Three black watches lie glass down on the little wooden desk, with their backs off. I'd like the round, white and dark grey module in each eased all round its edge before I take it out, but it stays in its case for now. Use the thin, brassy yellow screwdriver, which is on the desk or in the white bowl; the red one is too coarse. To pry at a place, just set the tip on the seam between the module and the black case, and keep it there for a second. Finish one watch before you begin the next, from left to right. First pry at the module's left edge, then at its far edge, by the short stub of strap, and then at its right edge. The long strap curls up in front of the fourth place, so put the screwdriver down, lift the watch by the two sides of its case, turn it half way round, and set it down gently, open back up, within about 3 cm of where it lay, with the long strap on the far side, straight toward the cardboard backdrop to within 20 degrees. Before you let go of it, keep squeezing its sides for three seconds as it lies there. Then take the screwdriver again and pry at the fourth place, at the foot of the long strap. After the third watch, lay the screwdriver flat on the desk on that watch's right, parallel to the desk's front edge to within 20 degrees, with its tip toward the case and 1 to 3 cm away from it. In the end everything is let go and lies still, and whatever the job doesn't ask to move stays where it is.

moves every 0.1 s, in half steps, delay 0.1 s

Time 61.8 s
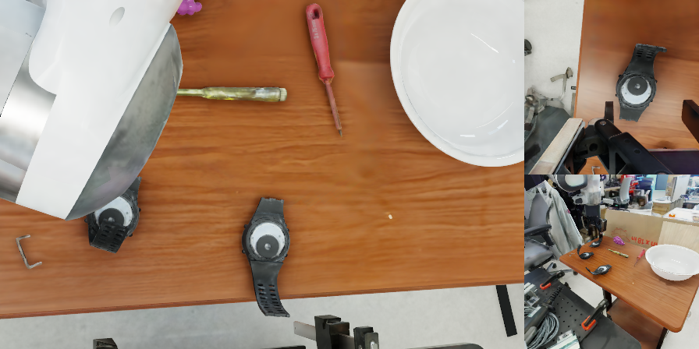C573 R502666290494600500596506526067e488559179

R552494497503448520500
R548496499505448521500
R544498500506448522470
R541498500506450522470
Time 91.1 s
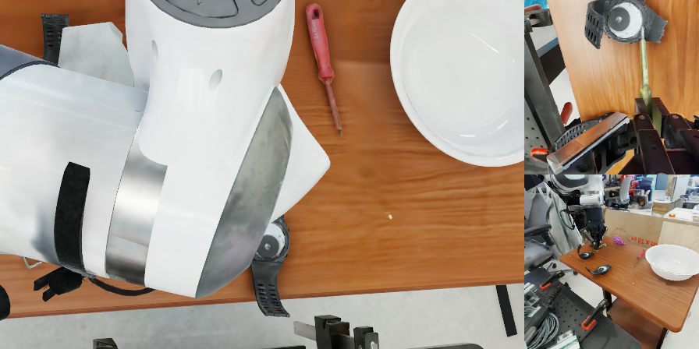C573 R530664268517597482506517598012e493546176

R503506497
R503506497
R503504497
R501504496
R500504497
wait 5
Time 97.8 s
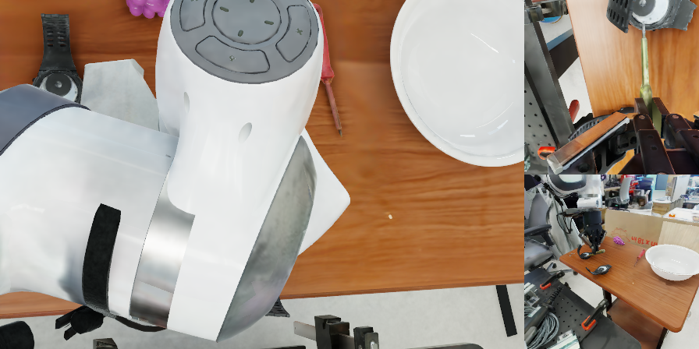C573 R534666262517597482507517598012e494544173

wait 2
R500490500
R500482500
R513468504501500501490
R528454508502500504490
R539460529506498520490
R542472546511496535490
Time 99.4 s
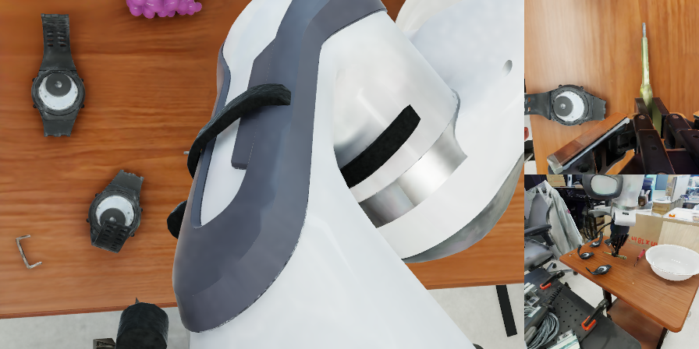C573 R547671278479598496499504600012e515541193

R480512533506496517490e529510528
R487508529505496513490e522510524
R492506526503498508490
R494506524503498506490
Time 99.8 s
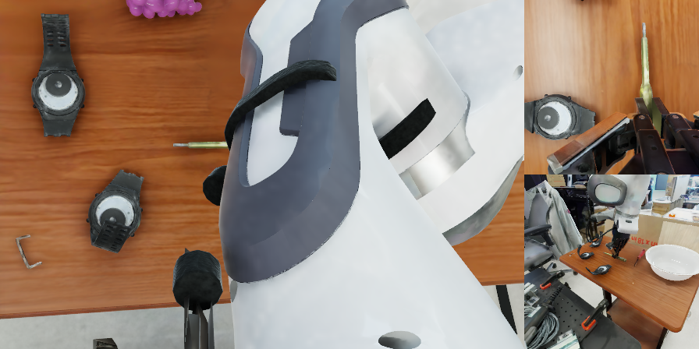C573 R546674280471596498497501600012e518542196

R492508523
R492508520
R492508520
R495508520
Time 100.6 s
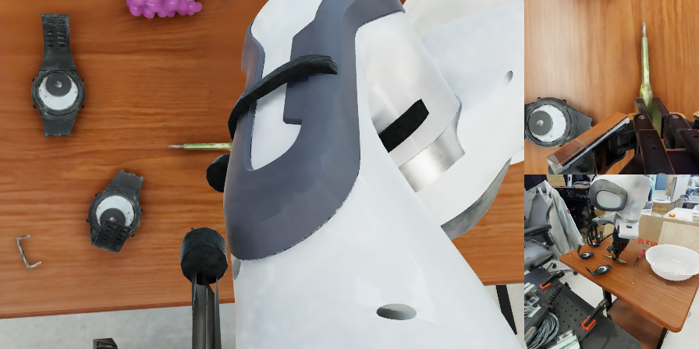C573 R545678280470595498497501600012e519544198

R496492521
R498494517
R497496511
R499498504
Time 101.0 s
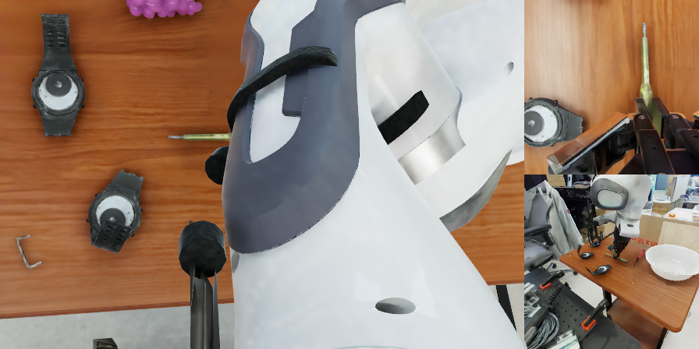C573 R545677283470595499496499600012e519544199

hold
hold
R498498496
R498498496
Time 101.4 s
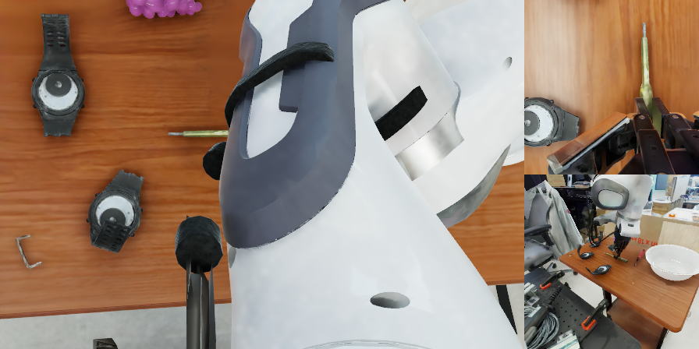C573 R545677283470595499496499600012e519545199

hold
R500500500
R500504500
R500504500
R500506500
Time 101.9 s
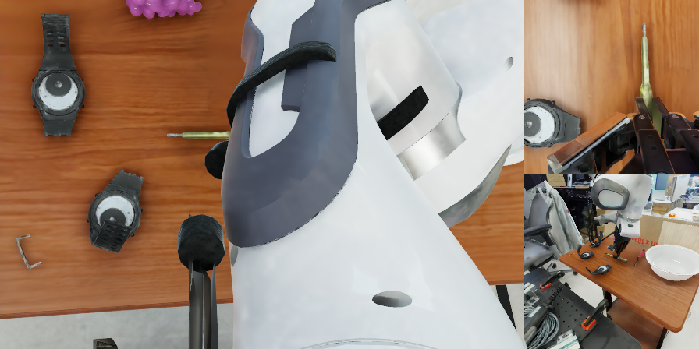C573 R545677283469595499496500600012e519545199

R500504500499500499525
R500502500499500499525
R500478500499496499524
R500456500500490497515
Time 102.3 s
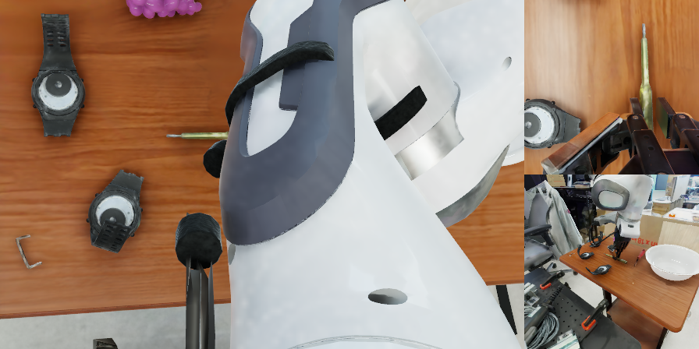C573 R544678283469595499496500600025e519545199

R490448493501474496536
R477444484504460493530
R461452474504450493528
R452458466504446493519
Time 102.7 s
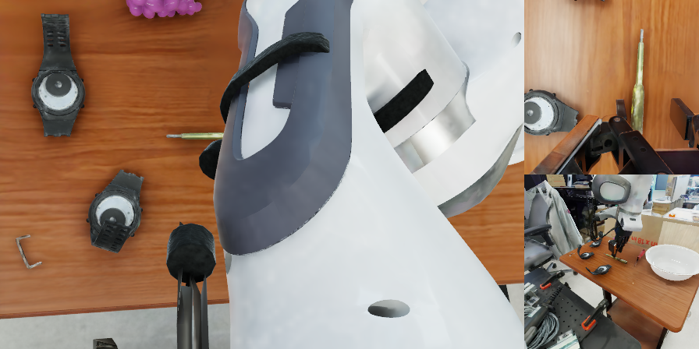C573 R543673284471596497485499599051e518543197

R451466462504444493510
R452470457501444493500
R455474454501444493500
R458474454501442496500e505460463
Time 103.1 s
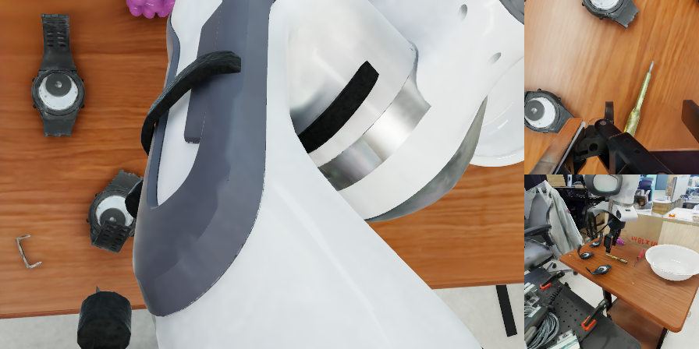C573 R536669282476597491460498592067e516541194

R458474454500442497500e509460464
R455476454501442499500
R452476454500442500500
R449478455500442500500
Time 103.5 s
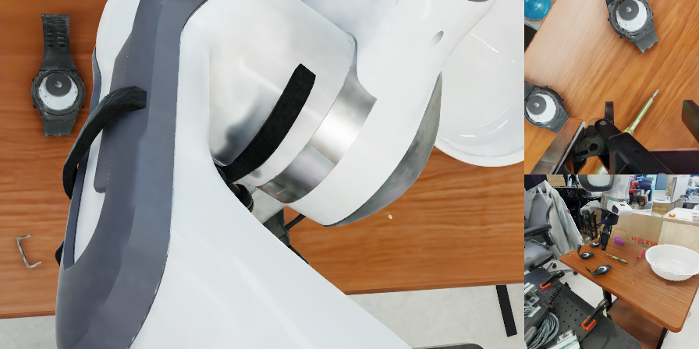C573 R529667279482597486437500578067e514539190

R449480455499442501500
R452484454497442500500
R467486463499458501500
R471488467499460501500
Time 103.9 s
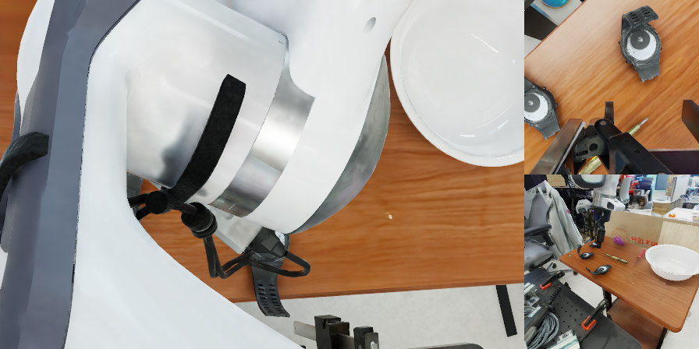C573 R522665274487597481419500559067e513537188

R474488470497462503500
R474488470497464503500
R478488474499470501500
R480490478499476501500
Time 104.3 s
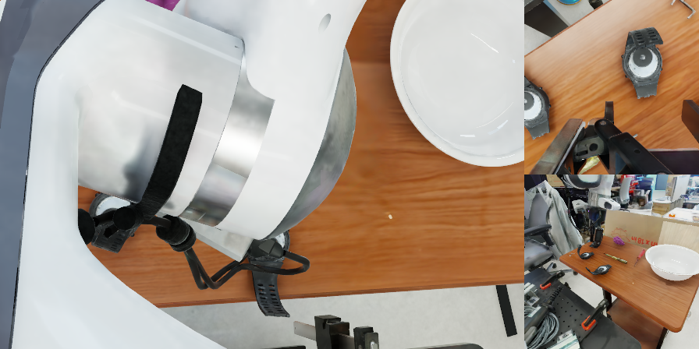C573 R518665272489597478411500545067e512536187

R482492478499478501500
R484494479499480501500
R484494479499480501500
R484494479499480501500
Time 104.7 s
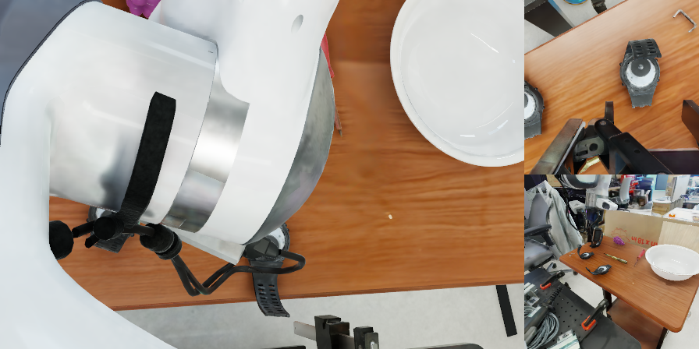C573 R516666270490597476408500538067e512536186

R487492482500482500500
R491490486500486500500
R495490487500490500500
R497490489500492500500
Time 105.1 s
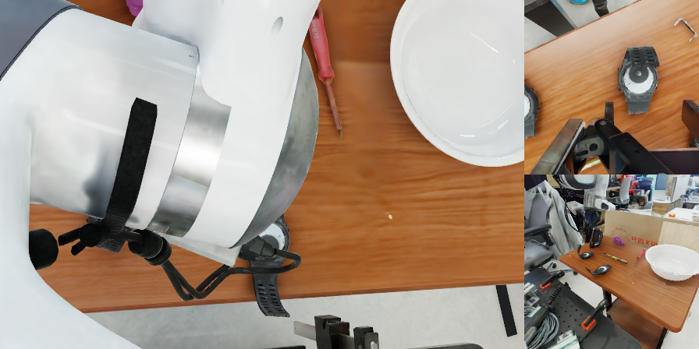C573 R514667269491596475406500534067e512536186

R498490490500492500500
R498490490500492500500
R497490492
R497492492
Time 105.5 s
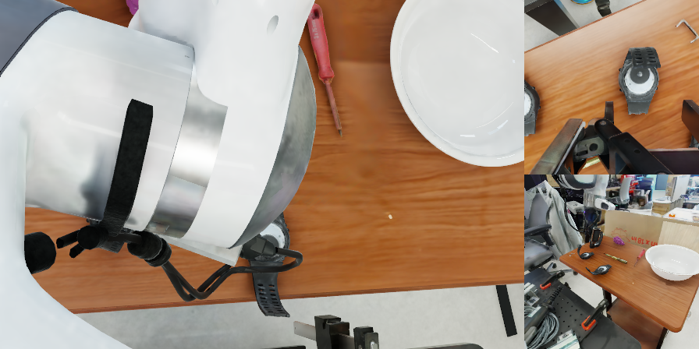C573 R514666269492596475405501531067e512536186

R500494492
R501498493
R503500494
hold
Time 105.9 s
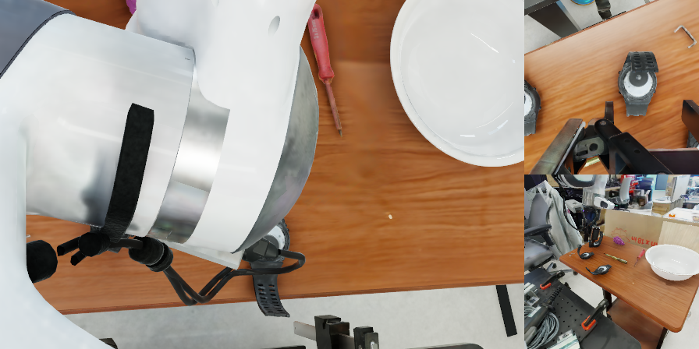C573 R514665268492596475405500530067e513535185

hold
R500504503
R499502504
R499502504
R500502506
R500502506
R502502504
R502502504
R500502503
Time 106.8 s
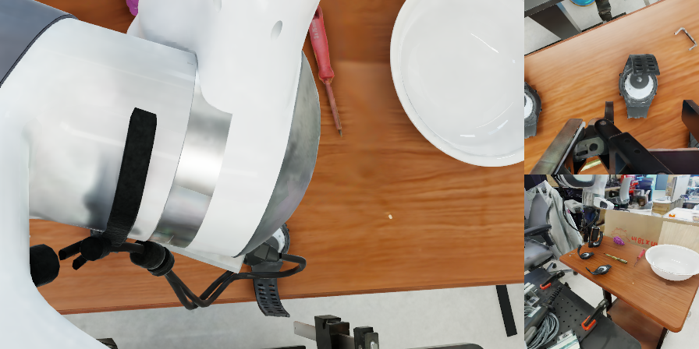C573 R514665267492596474405500530067e513534185

hold
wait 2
R498524493
R497540486
R494552480
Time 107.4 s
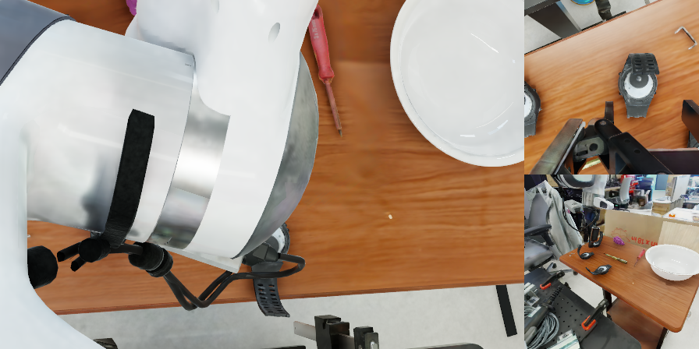C573 R514666267492596475405500530067e513535185

R495544485
R494540489
R496534493
R494530494
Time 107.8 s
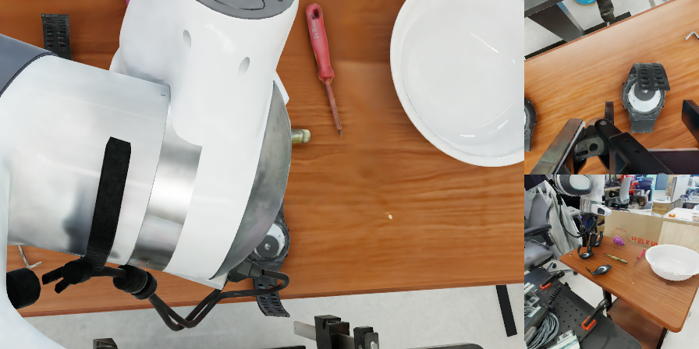C573 R513671264494596474405502530067e511536185

R494528494
R496524496
R496524496
R496524496
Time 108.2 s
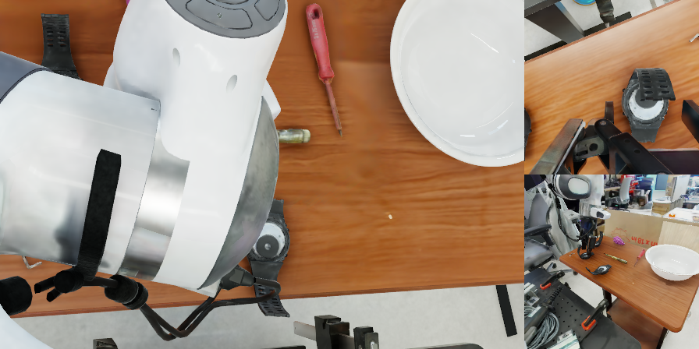C573 R513674263494597474405502530067e510537186

R496524496
R496522496
R496518499
R497512500
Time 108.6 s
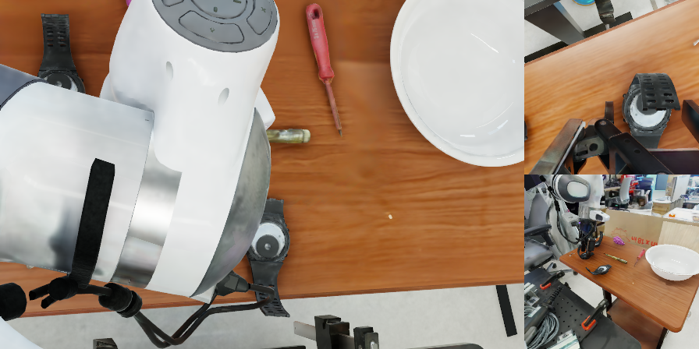C573 R512677262494597475405502530067e509538186

R497508503
R497508503
R497506503
R497506503
R500506503
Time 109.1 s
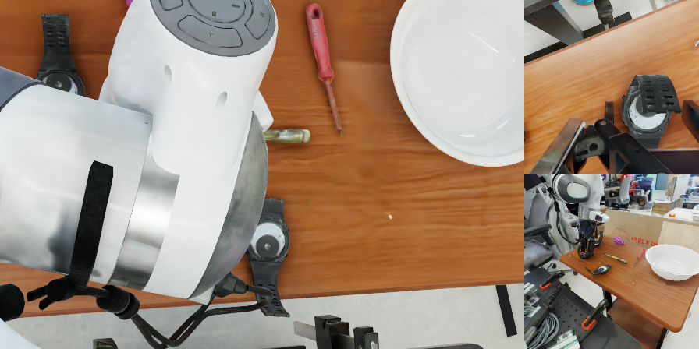C573 R512677262493597475405501530066e509538186

R500506503
R500504503
hold
hold
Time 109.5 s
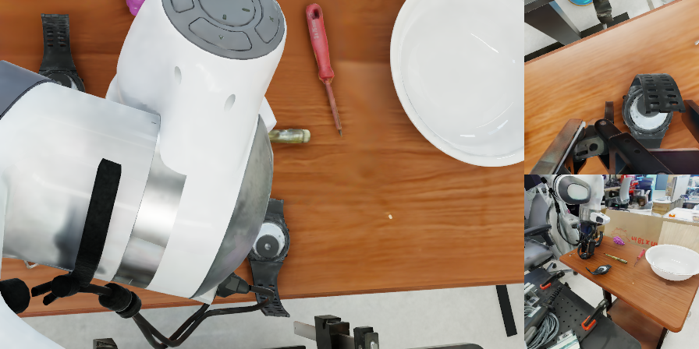C573 R512678262492596475405500530066e509539187

hold
hold
hold
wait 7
R501502499500502500460
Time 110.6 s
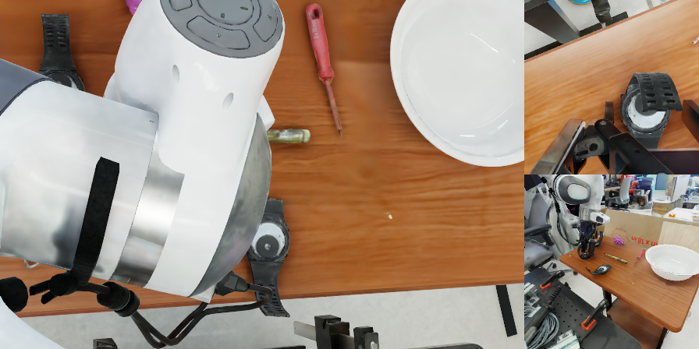C573 R512678262492596475405500530066e509539187

R500504497500502500460
R500504497500502500460
R501504499501502499460
R501502499501502499460
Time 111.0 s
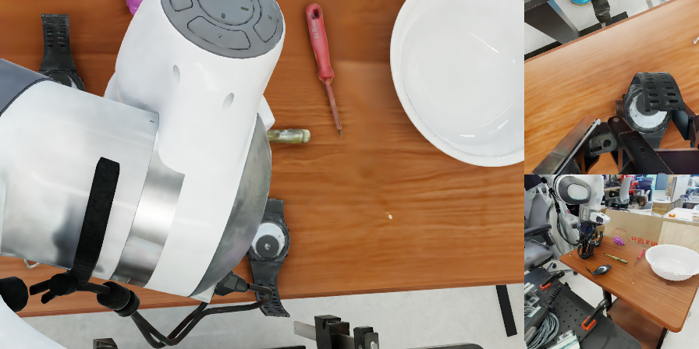C573 R512678262492596475405500530049e509539187

R501504499501502499460
R501490499514502494460
R503478500529502489490
R501464496541502486490
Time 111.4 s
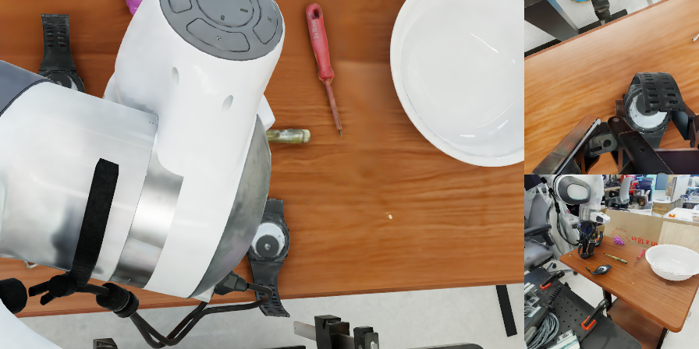C573 R512678264493597478405500530049e509538185

R498454484545502485490
R494456475531548488490
R495464470515592495490
R499476475506628500490
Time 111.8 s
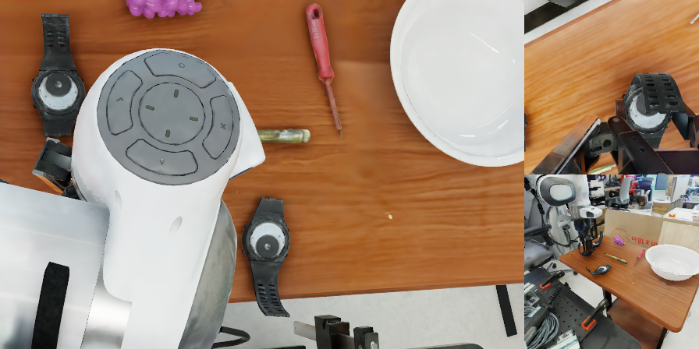C573 R512675265501600498409501540049e506534177

R507482484501644501490
R508488488500650500490e480504475
R505494489497652500490e474512478
R501498487496654499490
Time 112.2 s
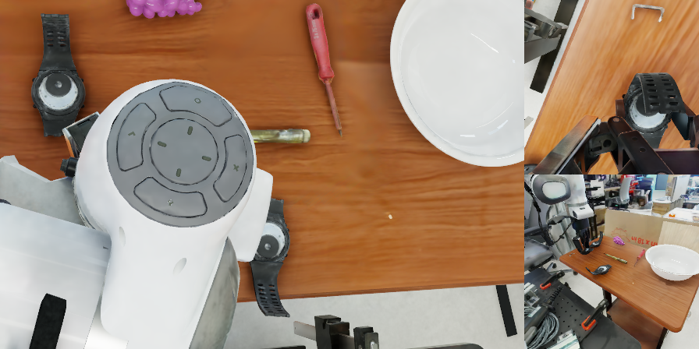C573 R512672264499600501457499590049e503534172

R501498487496654499490
R500498489496654499490
R500498492496654499490
R500498494496654499490e458530477
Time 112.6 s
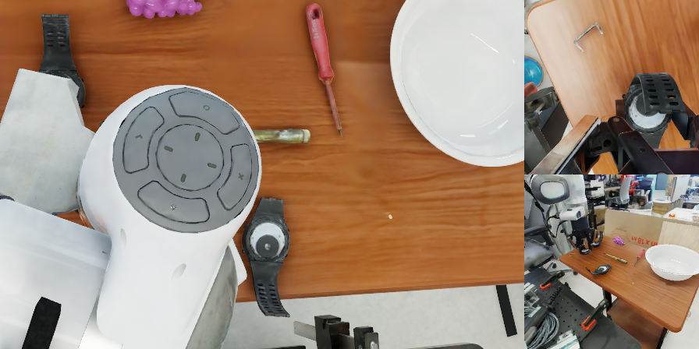C573 R512672263499600501534499594049e499536170

R498498496496654499490e461530477
R497496497496654499490
R496494499497656500490
R494500503513610504490
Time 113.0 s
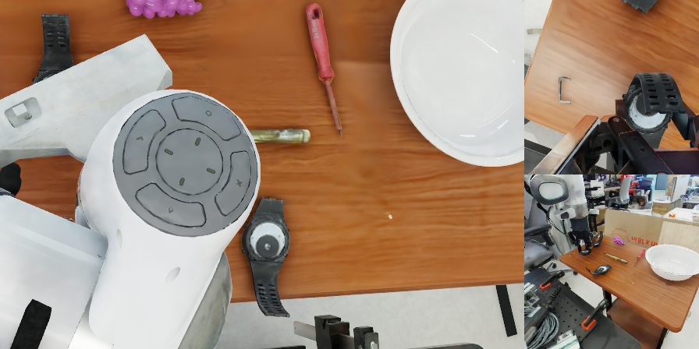C573 R513673263499600501591500542049e494540167

R493506507527564504490
R496510504538530503490
R501514499542514502490
R503512491531504499490
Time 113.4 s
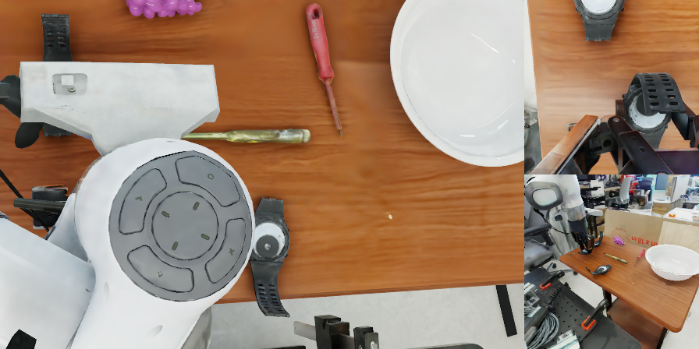C573 R511674266498599515600501507049e490543164

R505510489518500498490
R503508491508498500490
R501504496
R501502496
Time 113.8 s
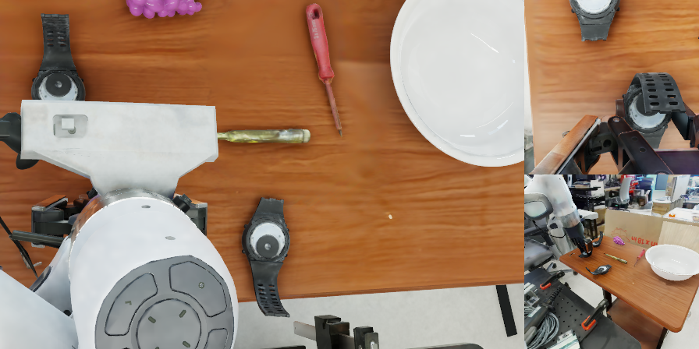C573 R512676265499597526600499504049e488544161

hold
hold
hold
hold
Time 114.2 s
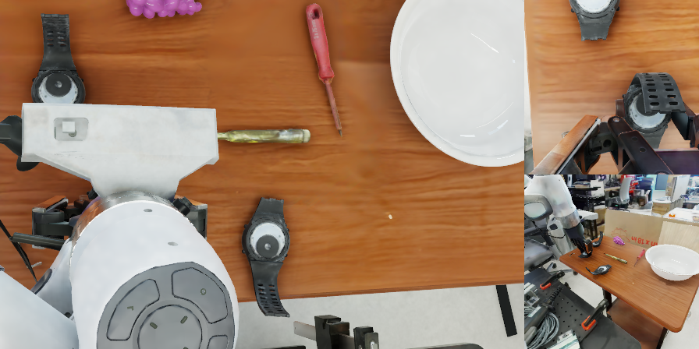C573 R512677265499597526600500505049e488544161

hold
hold
hold
R496498499
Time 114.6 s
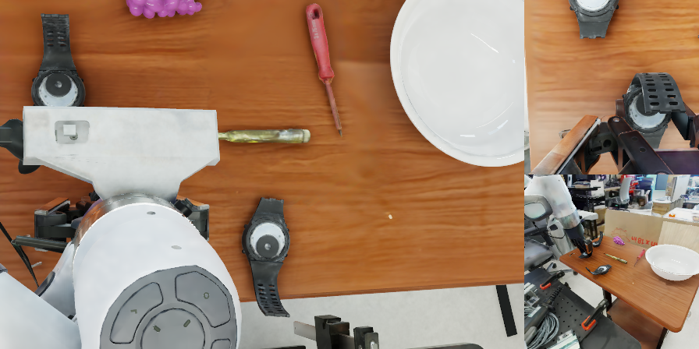C573 R512677265499596526600499506049e488544161

R496498499
R496498499
R497496500
R497496500
R499502499
R500508500
R501512499
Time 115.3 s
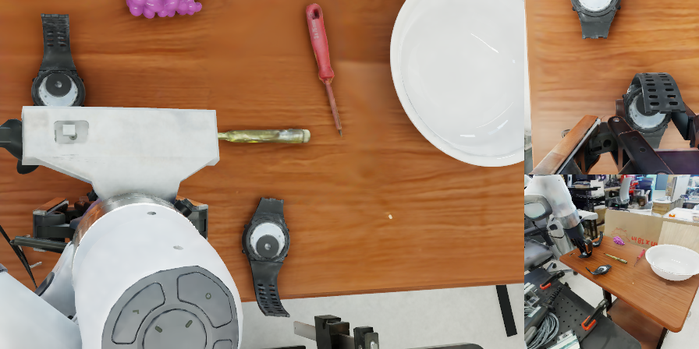C573 R512677265499596526600500506049e489544162

R500514500
R501510501
R500508503
R500508503
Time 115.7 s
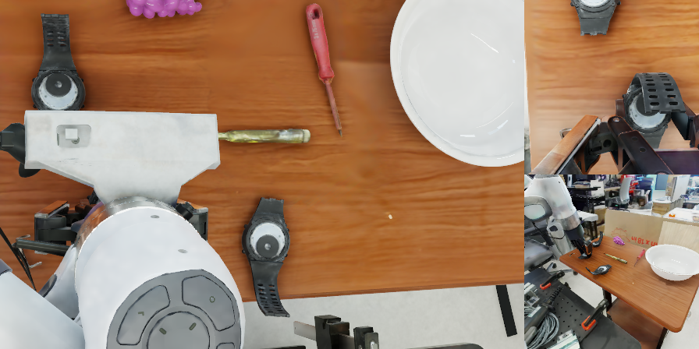C573 R512678264498596526600500506049e489544162

R500508503
R500508503
R500508503
R500508503
R500508503
R500508503
R500508503
R500508503
R500508503
R500508503
R500508500
R500508500
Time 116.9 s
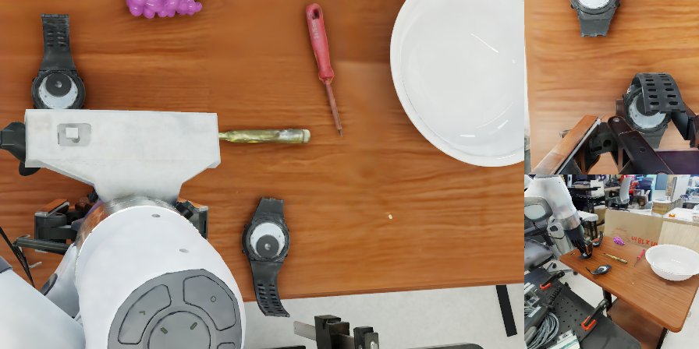C573 R512678265498596527600501506049e489544163

R500508500
R500508500
R500508500
R500508500
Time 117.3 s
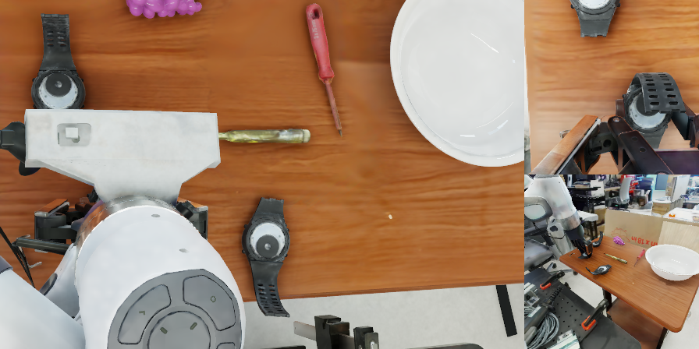C573 R512678265498596527600501506049e489544163

R500508500
R500508500
R500508500
R500508500
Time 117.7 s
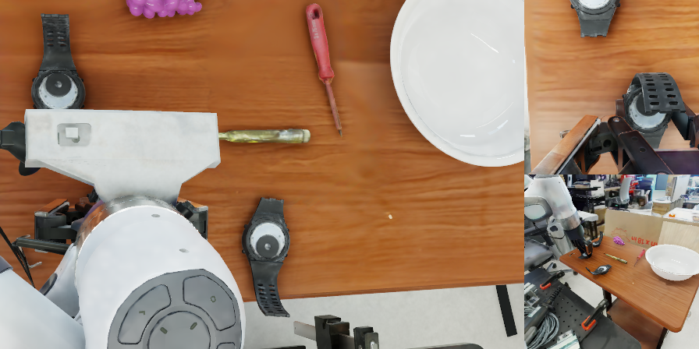C573 R512678265498596527600501506049e489544163

R500508500
R500508500
R500508500
R500508500
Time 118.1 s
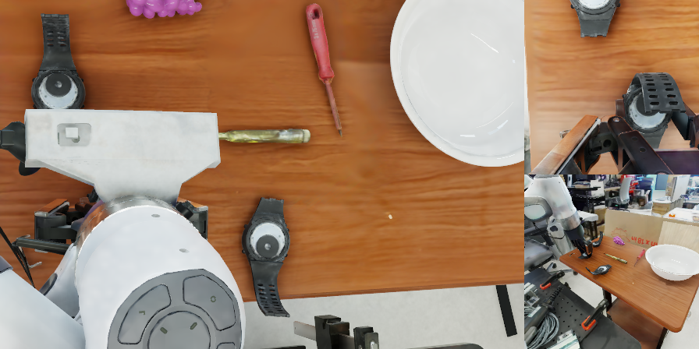C573 R512678265498596527600501506049e489544163

R500508500
R500508500
R500508500
R500508500
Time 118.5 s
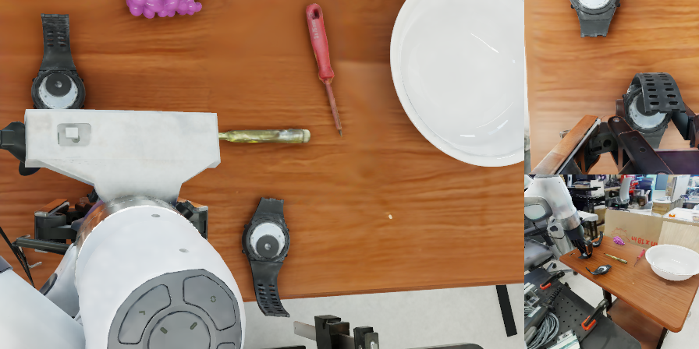C573 R512678265498596527600501506049e489544163

R500508500
R500508500
R500508500
R500508500
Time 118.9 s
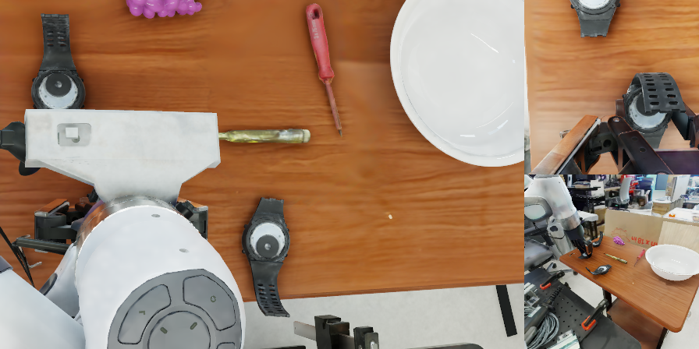C573 R512678265498596527600501506049e489544163

R500508500
R500508500
R500508500
R500508500
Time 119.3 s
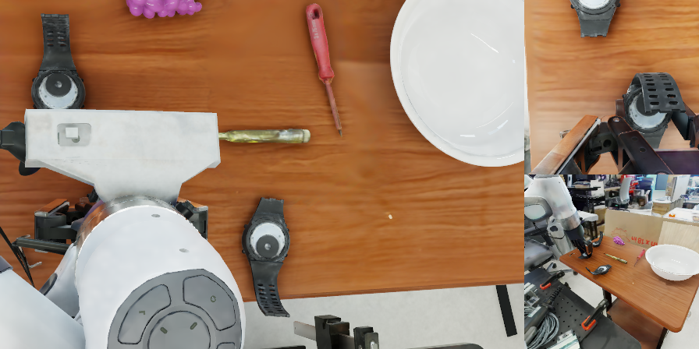C573 R512678265498596527600501506049e489544163

R500508500
R500508500
R500508500
R500508500
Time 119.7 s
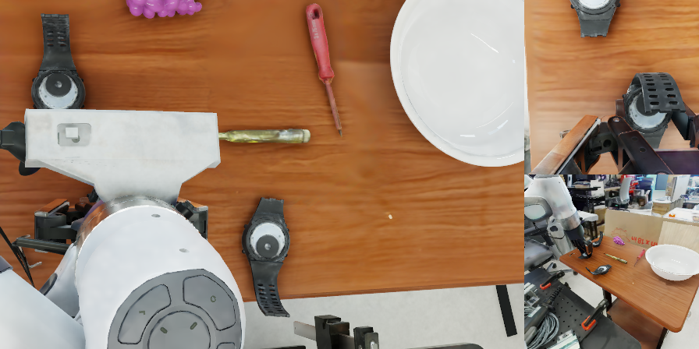C573 R512678265498596527600501506049e489544163

R500508500
R500508500
R500504500
R500500500
R500500500499500499518
R500500500499500499518
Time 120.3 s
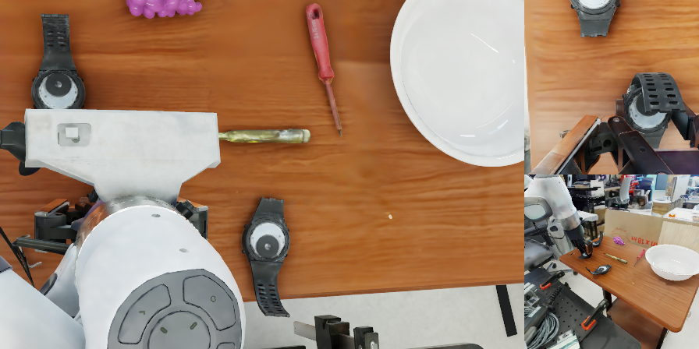C573 R512678265498596527600501506049e489544163

R500500500499500499518
R501498501499500499512
R502496504
R502496504
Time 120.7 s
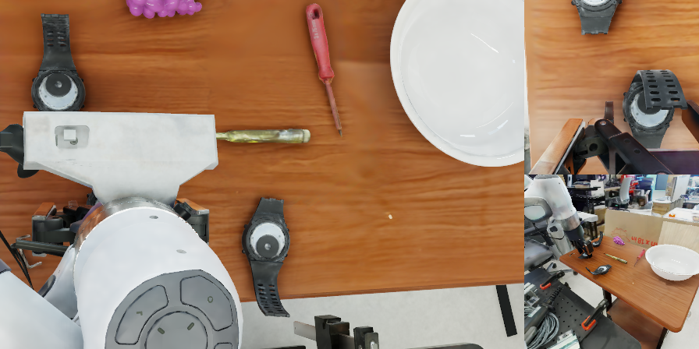C573 R512679264498597526600501506067e489544163

R502496504
R503496503
R501496501
hold
